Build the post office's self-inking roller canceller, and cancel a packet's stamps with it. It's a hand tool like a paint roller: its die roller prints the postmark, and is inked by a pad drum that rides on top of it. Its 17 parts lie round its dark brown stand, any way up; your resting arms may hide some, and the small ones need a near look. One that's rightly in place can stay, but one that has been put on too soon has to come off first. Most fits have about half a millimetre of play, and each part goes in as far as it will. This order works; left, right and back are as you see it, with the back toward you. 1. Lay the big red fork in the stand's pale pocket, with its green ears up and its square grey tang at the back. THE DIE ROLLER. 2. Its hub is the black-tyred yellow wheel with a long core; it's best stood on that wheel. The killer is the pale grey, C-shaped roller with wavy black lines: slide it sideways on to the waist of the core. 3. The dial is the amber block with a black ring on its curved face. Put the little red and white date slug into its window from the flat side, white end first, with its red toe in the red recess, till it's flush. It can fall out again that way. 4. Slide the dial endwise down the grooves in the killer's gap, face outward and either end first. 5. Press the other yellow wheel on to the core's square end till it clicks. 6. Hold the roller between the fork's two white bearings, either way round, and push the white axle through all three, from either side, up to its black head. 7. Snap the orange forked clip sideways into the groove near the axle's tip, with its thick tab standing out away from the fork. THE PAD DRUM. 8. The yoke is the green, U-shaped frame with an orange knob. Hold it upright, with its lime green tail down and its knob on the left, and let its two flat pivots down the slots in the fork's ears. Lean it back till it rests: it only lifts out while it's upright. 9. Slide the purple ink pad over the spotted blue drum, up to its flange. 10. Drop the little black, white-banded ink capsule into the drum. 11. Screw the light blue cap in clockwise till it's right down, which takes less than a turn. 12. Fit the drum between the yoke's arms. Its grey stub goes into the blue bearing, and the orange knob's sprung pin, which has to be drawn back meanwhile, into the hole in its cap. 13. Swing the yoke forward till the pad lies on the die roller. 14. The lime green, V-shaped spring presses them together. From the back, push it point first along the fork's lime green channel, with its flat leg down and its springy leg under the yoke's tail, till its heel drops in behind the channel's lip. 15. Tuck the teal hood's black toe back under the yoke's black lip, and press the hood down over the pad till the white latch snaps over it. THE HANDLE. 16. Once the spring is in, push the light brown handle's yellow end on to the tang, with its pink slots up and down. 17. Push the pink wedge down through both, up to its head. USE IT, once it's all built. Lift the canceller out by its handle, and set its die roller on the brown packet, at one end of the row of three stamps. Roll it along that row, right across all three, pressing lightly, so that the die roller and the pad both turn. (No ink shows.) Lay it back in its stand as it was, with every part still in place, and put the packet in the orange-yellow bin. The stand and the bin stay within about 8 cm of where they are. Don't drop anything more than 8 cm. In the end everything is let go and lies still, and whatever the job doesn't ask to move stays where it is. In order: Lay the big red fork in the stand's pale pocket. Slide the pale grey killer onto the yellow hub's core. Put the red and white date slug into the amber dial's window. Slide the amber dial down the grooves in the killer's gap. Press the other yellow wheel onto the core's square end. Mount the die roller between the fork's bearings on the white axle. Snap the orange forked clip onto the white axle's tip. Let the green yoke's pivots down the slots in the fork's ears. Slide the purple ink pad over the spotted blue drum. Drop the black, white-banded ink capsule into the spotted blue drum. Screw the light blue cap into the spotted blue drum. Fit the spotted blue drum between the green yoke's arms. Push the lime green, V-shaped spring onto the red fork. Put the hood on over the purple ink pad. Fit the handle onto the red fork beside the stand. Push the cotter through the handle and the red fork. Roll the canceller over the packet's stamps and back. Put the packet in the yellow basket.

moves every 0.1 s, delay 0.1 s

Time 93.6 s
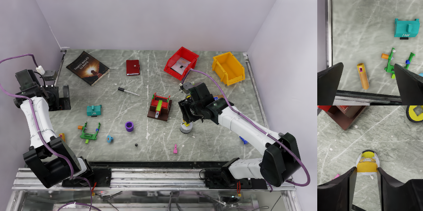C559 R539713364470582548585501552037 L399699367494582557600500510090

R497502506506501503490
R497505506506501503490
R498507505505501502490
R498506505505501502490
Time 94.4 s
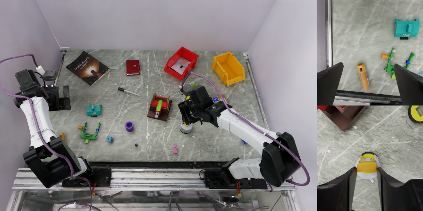C559 R539716364469581549585501552037 L399699367494582557600500510090

R498500504504501502490
R499500503504501501490
R499498503503501501490
R499496503
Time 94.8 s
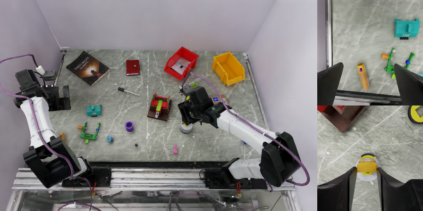C559 R539717365469580551586500551037 L399699367494582557600500510090

R499496502
R500498501
hold
hold
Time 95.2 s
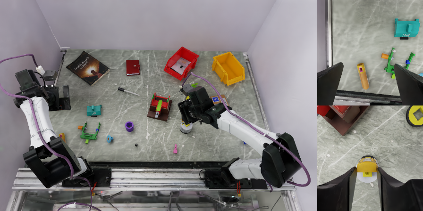C559 R538716365468579553586500551037 L399699367494582557600500510090

hold
R501503498
R500506497499499499490
R501507495
R502508494
R501506495
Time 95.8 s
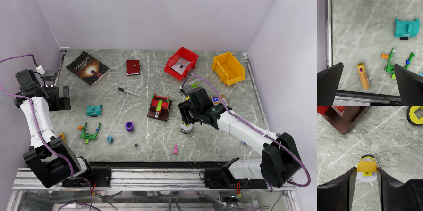C559 R539717364469579552586500551037 L399699367494582557600500510090

R501503497
hold
hold
hold
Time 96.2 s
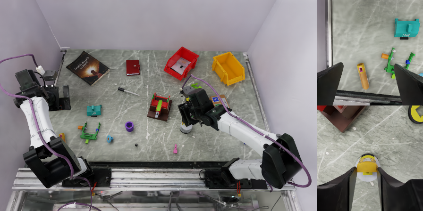C559 R539718364469579552586500551037 L399699367494582557600500510090

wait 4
R500504499
R499506500
R499508500
R500506500
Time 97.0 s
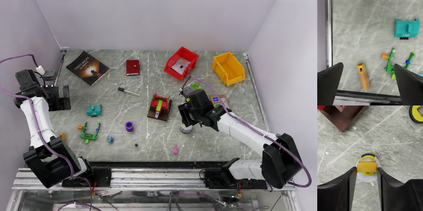C559 R539719364468579552586500552037 L399699367494582557600500510090

R500505500
R500503500
R500503500
R500503500
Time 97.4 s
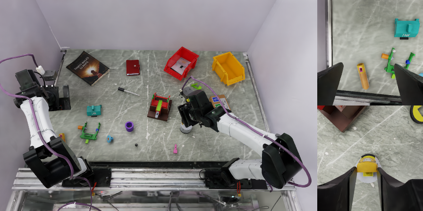C559 R539719364468579553586500552037 L399699367494582557600500510090

R500503500
R500503500
R500503500
R500502500
R500502500
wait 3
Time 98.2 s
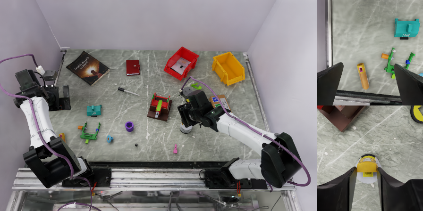C559 R539720364468579552586500552037 L399699367494582557600500510090

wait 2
R500503500
R500506500
R500507500
R500506500
R500503500
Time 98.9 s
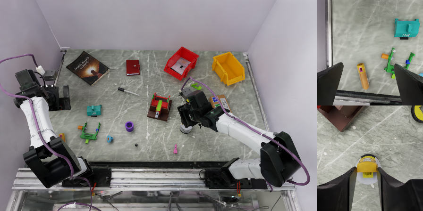C559 R539721364469580552586500552037 L399699367494582557600500510090

hold
hold
R500504500
R500507500
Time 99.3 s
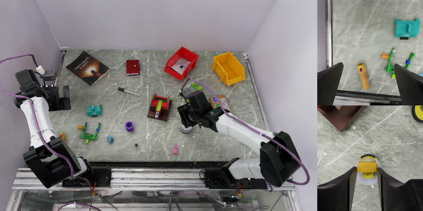C559 R539722364469579552586500552037 L399699367494582557600500510090

R500506500501499500490
R500507500
R500507501
R500505501
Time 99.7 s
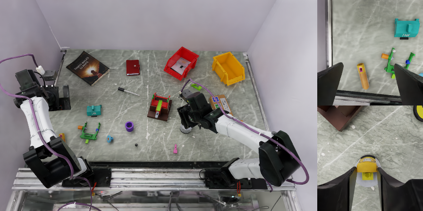C559 R539724364468579553586500552037 L399699367494582557600500510090

R500503501
hold
hold
hold
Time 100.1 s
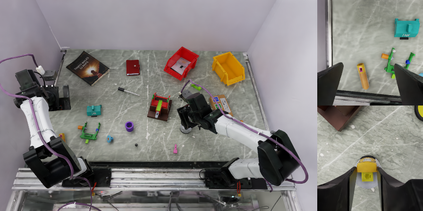C559 R539725364468579552586500552037 L399699367494582557600500510090

R500500500500499499514
R500500500500499499510
R500500500500499499510
hold
hold
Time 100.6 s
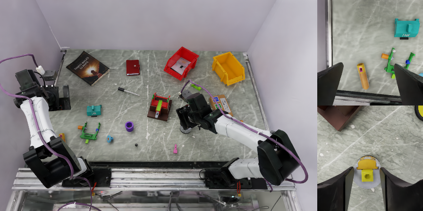C559 R539725364468579552585500552047 L399699367494582557600500510090

hold
hold
hold
hold
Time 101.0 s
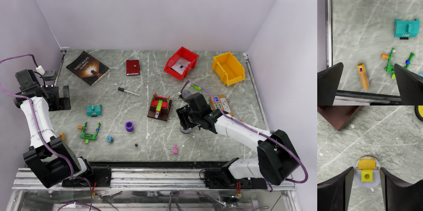C559 R539725364469579552585499552047 L399699367494582557600500510090

hold
R502491497
R504483494
R506473492
R506463492
R509459505498501499500
R513462516493502497500
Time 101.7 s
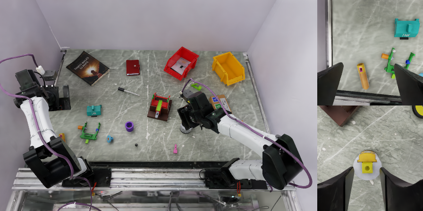C559 R540718362469579552585499553047 L399699367494582557600500510090

R516475530488503494540
R518490536484504492540
R516502532482503492531
R513506530482501493500
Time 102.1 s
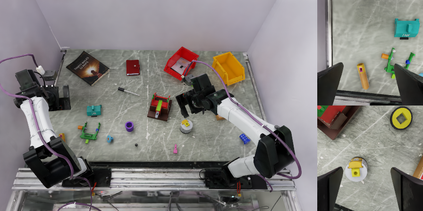C559 R544711376477586546588498548087 L399699367494582557600500510090

R512505532483501494500
R512504534484502494500
R511508534484502494500
R512512532484503495500
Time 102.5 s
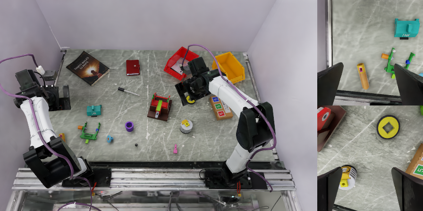C559 R546713389485593534589498546088 L399699367494582557600500510090

R512513528484503495500
R512516524486503495500
R511516518487502496500
R511515511489502497500
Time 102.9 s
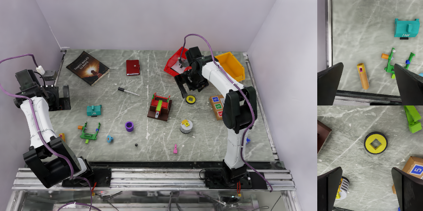C559 R547719401490597523590498544088 L399699367494582557600500510090

R510514506491502498500
R510512502493502498500
R509510500494502499500
R507506500495502500500
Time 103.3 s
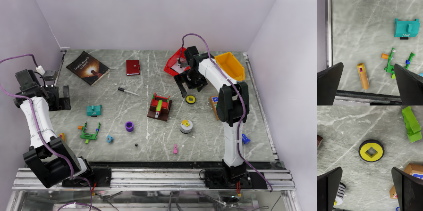C559 R548725403493598517590499544088 L399699367494582557600500510090

R506505500497502500500
R507505499497502500500
R506506499
R506509499
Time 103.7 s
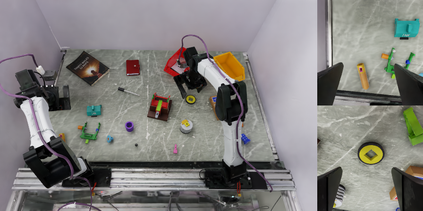C559 R549726404493599516590499543088 L399699367494582557600500510090

R506511499
R506509499
R507507498
R507507497497502500500
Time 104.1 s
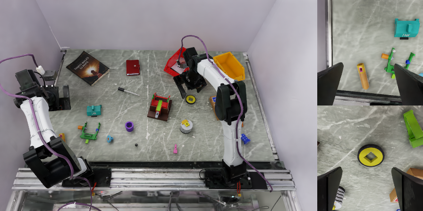C559 R548727405493598516590499543088 L399699367494582557600500510090

R507506496497502500500
R507506496497502500500
R507506496497502500500
R507505496497501500500
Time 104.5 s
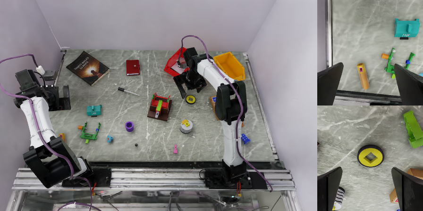C559 R549728404493599516590499543088 L399699367494582557600500510090

R505504497
R502502497
R500501497
R499500497
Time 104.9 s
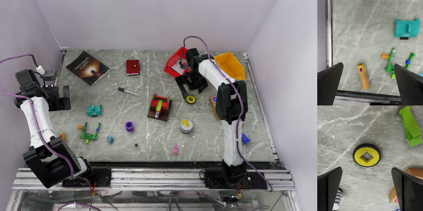C559 R551729404494599515591499542088 L399699367494582557600500510090

R498499498
R498499499
R499499499
hold
R499506499
R499512499500501501500
R499513499
R499513502
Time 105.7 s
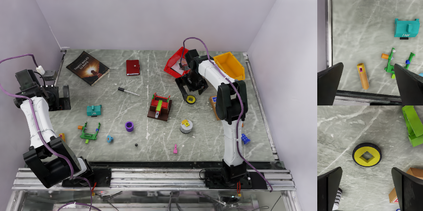C559 R551732402494599512591500542088 L399699367494582557600500510090

R497510506503501501500
R497510507503501501500
R498509505
R498509505
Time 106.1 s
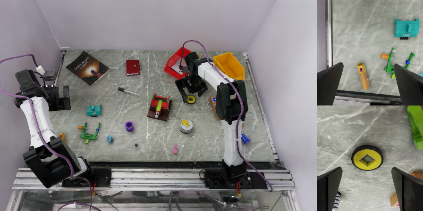C559 R551734402494599512591500542088 L399699367494582557600500510090

R498510505
R498511505
R499510505
R499507505
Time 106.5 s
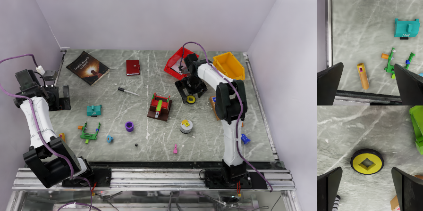C559 R551737402494599512591500542088 L399699367494582557600500510090

R498503505
R498502505
R498501504
R499501504
